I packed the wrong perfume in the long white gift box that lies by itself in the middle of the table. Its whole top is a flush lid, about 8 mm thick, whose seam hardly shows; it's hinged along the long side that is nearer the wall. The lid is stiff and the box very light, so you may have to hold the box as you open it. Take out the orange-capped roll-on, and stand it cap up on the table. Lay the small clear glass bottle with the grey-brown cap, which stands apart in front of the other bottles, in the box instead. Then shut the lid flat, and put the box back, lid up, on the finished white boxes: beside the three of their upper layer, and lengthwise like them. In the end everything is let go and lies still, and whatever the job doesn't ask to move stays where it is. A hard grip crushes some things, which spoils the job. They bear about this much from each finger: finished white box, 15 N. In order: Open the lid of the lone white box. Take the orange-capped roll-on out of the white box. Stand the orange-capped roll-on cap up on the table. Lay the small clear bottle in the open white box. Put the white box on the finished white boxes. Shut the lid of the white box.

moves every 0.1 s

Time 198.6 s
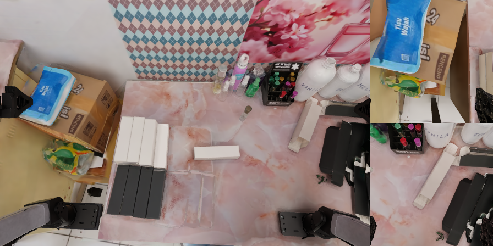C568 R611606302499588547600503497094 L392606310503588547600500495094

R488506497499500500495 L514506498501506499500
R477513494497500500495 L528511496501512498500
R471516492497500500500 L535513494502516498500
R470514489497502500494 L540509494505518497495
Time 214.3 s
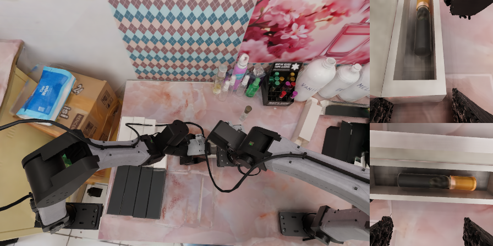C568 R536667285500599514600500501071 L517680292580560498498499400054

R503491490506502500530 L472465502
R503493492505502500516 L476464503
R502494496504502500500 L479454508503499495500
R503496498503501500500 L480446509504500493500
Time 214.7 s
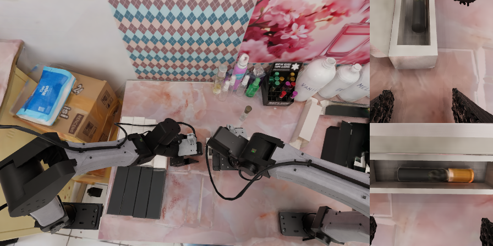C568 R536666283500599516600500500094 L508676290575566497500495400054

R502496498 L479443508505500493500
R502496498 L475443509505500492508
R501495498 L471450508505501492508
R501496499 L469458507504501493500
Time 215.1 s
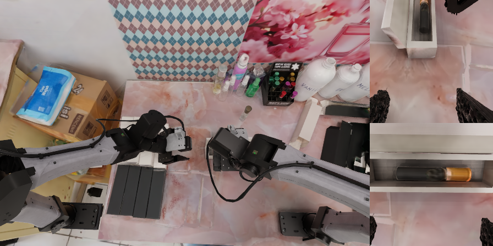C568 R536665283500598518600500500094 L499665292576565498501495400061

R500498500 L479467506504501494500
L484468505505502493505
L486470504505502493505
L484470506505501493500
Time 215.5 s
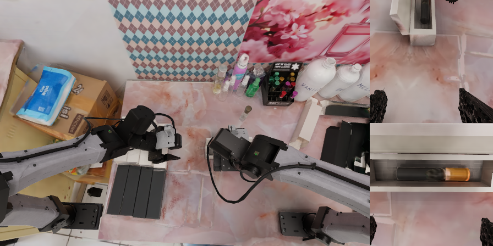C568 R537665283500598518600500500094 L492662292575565497501494400065

L486469507506501492500
L490470506506501492500
L492473505506501492500
L493474505506501492500
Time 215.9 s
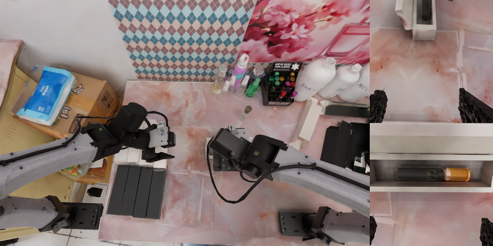C568 R536665283500598519600500500094 L488660293576565496501494400065

L493474506506501492500
L494473507506500492500
L495473507506500492500
L498475506506501492500
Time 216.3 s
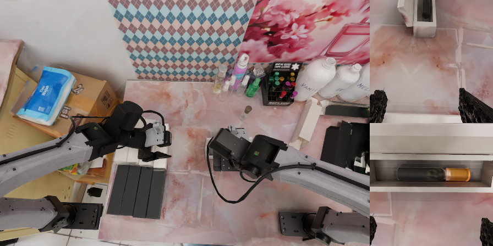C568 R536665283500598519600500500094 L485659293576565496501493400065

L500476506506501492500
L501477506506500493500
L502477506507500493500
L502476507507500492500
